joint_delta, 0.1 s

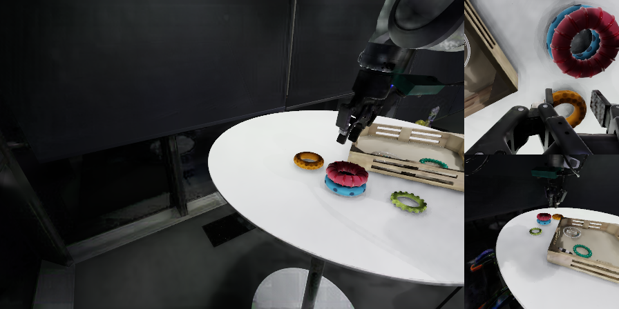R joints 4 10 -1 -124 10 140 -3, 592 45 114, 13 13 -98, 1 99 13, 45. Camera 284 561 360, 77 -43 -47, -51 -86 -4

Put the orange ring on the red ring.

R508580489620450425544499
